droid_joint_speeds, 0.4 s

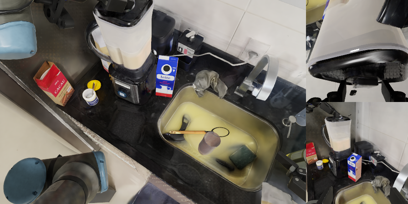R joints -82 -65 -135 -17 138 -29, 379 -180 563, 44 82 -38, 88 -47 0, 87. L joints -48 -62 -117 -59 44 229, 496 316 605, 74 -27 -61, 35 94 0, 60. Camera 146 -5 939, 37 24 -89, 55 -84 0

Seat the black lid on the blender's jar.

[0.00, 0.00, 0.00, 0.00, 0.00, 0.00, 0.00, 0.00, 0.00, 0.00, 0.00, 0.00, 0.00, 0.13]
